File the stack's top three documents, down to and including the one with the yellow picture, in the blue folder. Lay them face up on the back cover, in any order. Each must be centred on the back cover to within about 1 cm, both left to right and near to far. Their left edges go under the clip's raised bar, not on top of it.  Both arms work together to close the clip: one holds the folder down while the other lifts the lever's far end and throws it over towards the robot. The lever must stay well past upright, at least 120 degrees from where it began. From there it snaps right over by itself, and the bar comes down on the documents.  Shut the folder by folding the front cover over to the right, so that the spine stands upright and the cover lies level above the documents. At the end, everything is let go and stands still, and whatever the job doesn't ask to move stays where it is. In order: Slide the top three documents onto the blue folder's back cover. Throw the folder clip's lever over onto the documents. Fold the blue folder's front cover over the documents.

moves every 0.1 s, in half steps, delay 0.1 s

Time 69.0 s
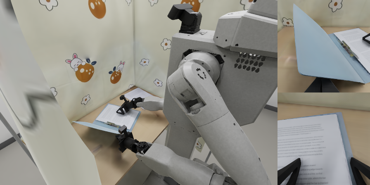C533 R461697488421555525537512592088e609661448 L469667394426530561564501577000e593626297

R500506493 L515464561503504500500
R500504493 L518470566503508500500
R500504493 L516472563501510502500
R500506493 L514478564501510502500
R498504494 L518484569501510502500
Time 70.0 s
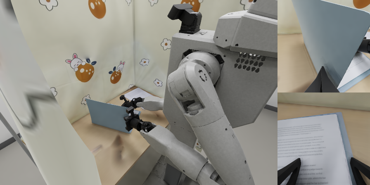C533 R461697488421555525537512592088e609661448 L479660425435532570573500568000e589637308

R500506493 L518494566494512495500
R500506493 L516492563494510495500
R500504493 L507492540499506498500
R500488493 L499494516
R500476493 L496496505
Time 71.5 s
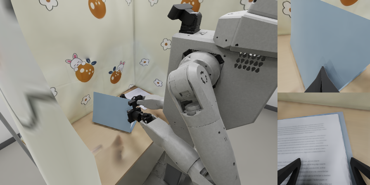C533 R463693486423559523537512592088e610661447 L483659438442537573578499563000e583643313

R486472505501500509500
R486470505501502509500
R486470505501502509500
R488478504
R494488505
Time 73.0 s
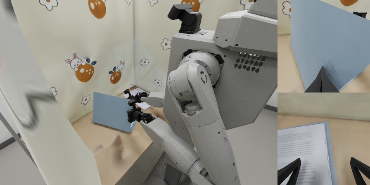C533 R471684495420552530542513590088e617660443 L483659438442537573578499563000e583643313

R581476540505510506500e555492460
R587474541505512506500e558488458
R592474542506512505500e558486458
R593470539508510504500e558484458
R594468538510510503500e557482459
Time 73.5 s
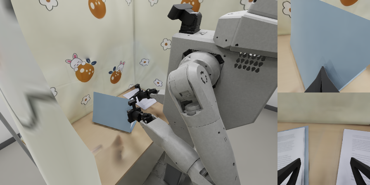C533 R491676507420545540550511586088e630658434 L483659438442537573578499563000e583643313

R595468535511510502500e555480460
R591468530510510500500e552480462
R585470525509508499500e549478465
R575470522510506500500e542480469
R565474517510506500500e537482473
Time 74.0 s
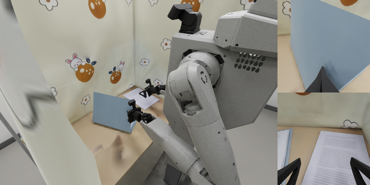C533 R513667517424540551557504582088e642654426 L483659438442537573578499563000e583643313

R553480511508504497500e530484476
R539484506505502496500e521488482
R524492502e513492488
R510498500e505496494
R502502496
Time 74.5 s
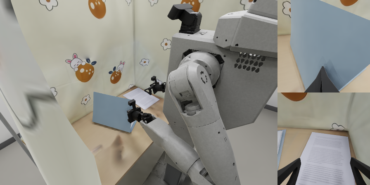C533 R523662520425537555559499580088e647651422 L483659438442537573578499563000e583643313

hold
hold
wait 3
L510508527496504498500
L520516555492510493500
L516512550494510495500
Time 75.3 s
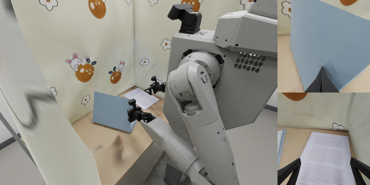C533 R523662520425537555559499581088e647651422 L485659441444538573579499561000e582644314

L510516547493508498500
L517528554492510496500
L513526545492508496500
L512528543492508496500
L515540548489508495500
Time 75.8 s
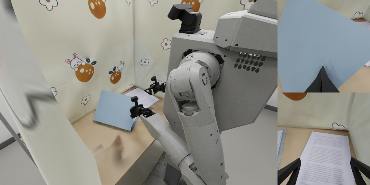C533 R523663520425537555559499581088e647651422 L489665453452545575584500554000e576649322

L509530540492506496500
L511536539494508495500
L514546539492510496500
L508540531493508498500
L504542526493508498500
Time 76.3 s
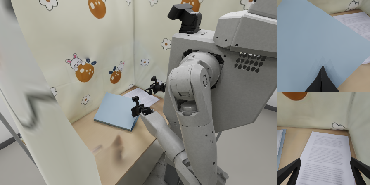C533 R523663520426537555559499581088e647651422 L493675462459552575588500548000e571653328

L508542524492508496500
L508540524493506498500
L502526513494504499500
L501520509
L501522509
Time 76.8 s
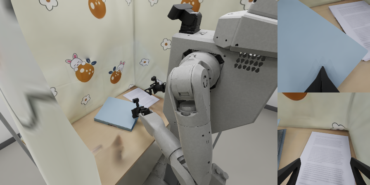C533 R523663520426537555559499581088e647651422 L494683467463556574590500544000e567655332

L504524509
L505518506
L504512505
L501512504
L502516506
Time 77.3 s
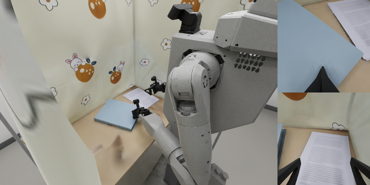C533 R523663520426537555559499581088e647651422 L495687468464557574590500544000e567655333

L502516506
L502516506
L502512503
L501506502
hold
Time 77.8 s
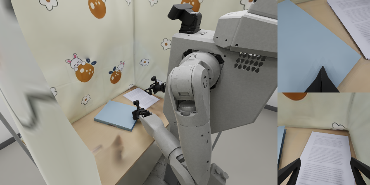C533 R523663520426537555559499581088e647651422 L495690469464557574590500544000e567655333

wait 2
L507466490500500500514
L512430479500500500507
Re500500500 L509442481500500500525e497494475
Re500500500 L505480489500500500518e479498478
L507496482497500500512
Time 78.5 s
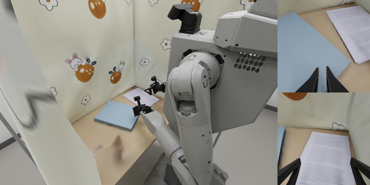C533 R523663520426537555559499581088e647651422 L497679468464555575590499544019e568655332

Re500500500 L503492483e480496475
L507476482
Re500500500 L509486486499502498522e482496476
Re500500500 L503492490500502500522e472498478
L504488485500500500512
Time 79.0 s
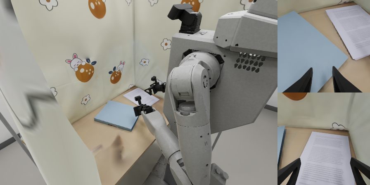C533 R523663520426537555559499581088e647651422 L498677465464556575590499544040e564654326

Re500500500 L502490486e479496478
L507480482
Re500500500 L508488487500502500522e481494477
L507480480498502501522
Re500500500 L505488484497500500513e478494476
